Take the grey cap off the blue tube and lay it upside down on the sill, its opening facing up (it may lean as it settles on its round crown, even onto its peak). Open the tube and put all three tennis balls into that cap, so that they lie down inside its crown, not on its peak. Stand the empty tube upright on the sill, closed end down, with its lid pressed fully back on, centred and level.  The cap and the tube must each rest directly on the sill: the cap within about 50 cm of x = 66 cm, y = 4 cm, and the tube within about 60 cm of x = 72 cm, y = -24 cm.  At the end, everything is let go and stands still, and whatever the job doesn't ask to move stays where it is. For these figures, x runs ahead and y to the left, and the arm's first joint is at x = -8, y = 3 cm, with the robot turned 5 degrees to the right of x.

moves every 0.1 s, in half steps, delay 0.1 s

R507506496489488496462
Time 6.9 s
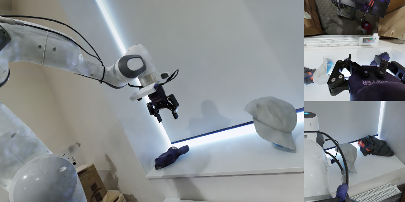C498 R510523417496599512428489568088e423427335

R514510491480476490462
R522514489469466488465
R529514490465460487475
R533514489463458487484
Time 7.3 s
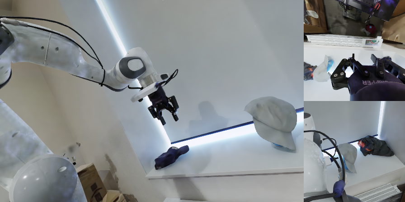C498 R511525415501600501420500560057e424427337

R534512489461456488493
R536512488461456488500
R536510488461456490500
R536510487461456490500
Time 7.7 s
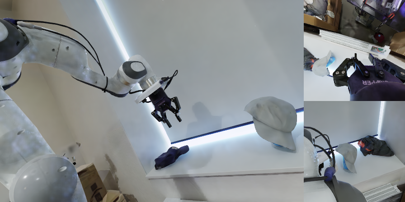C498 R516529414510598484410516540050e428427342

R536510487461456490500
R536510487461456490500
R536508487461456490500
R536508487460456492500
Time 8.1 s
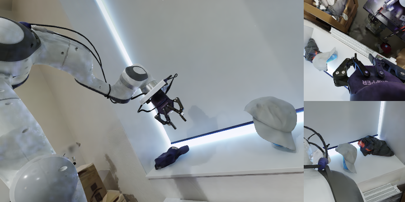C498 R520532412522593470405527516050e431427346

R536506487460456492500
R536506487460456492500
R536506488462456492500
R536508488462456494500
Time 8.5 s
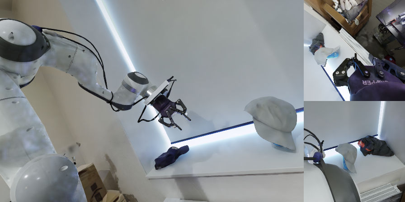C498 R525534410534585460406533490050e434428350

R536508487460456494500
R533510483460456494500
R531510481460456494500
R529510482460456494500
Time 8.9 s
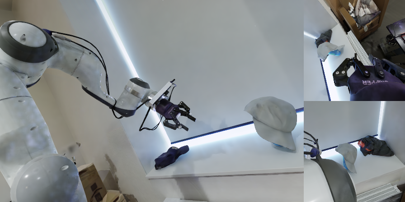C498 R530536408546576454412532464050e437429353

R529510484460456496500
R527510484460456496500
R528512486462454495500
R528512488463454497500
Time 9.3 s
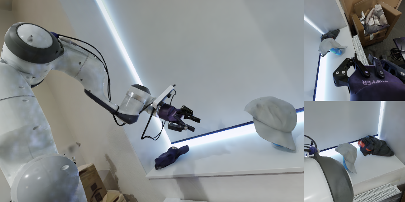C498 R535538405558565451423525441050e438429355

R527512490463454499500
R527514492463454499500
R527514492463454499500
R529516492464454501500
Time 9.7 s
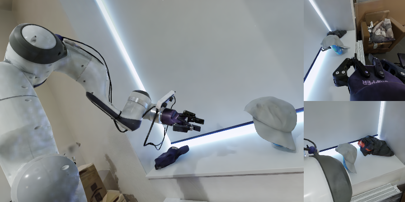C498 R539540404570555454439512422050e440430356

R529518492464454503500
R531518490464454503500
R532518487464456503500
R530518488464456503500
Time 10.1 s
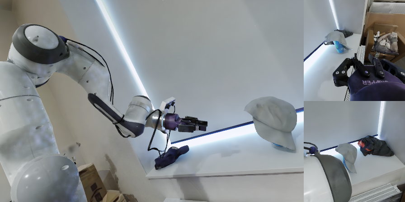C498 R543543403579547461457496410050e441430356

R530518488462456506500
R531520490462456506500
R531520490462456506500
R531522490462456506500
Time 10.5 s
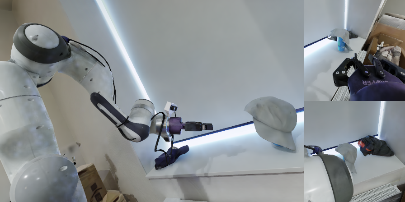C498 R547545401586541470477478405050e443431356

R531524490460458506500
R533526489461458508500
R533528489461458508500
R539534490461458508500
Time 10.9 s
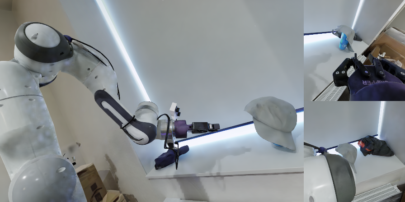C498 R552549400591537481498460408050e445431357

R543538489460458506500
R551552492463462508500
R560566492467466507500
R565570497471470506500
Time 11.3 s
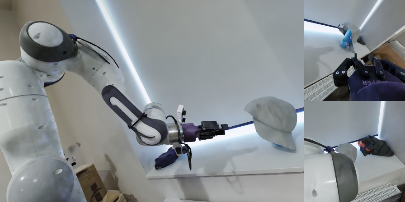C498 R557554398593536492515444419050e451433358

R566568501479478506500
R560560504485486505500
R551550508491492506500
R543540510493494506500
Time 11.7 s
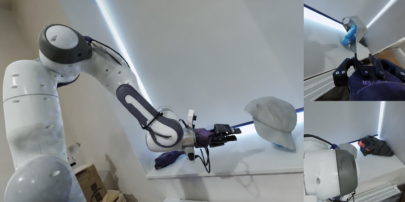C498 R565563397593537496522437425050e459438361

R537532509495494503500
R532526506496494503500
R529522502496494503500
R527520501
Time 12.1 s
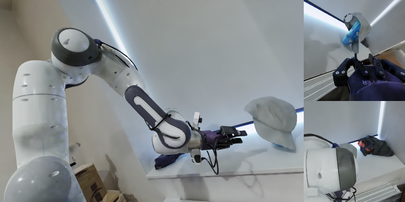C498 R568567398593537497524436427050e463441364

R525520501
R525520501
R521516502
R517512503
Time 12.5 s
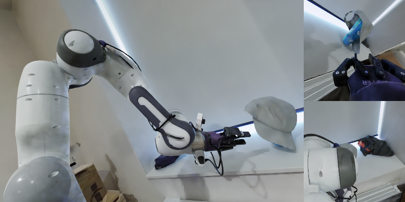C498 R570569398593537497524435428050e465442365

R513506503
R511504502
R508502500
R504502499
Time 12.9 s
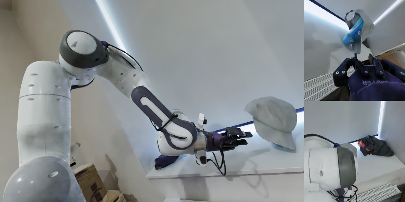C498 R572570398593538498525435428050e466443365

hold
hold
hold
hold
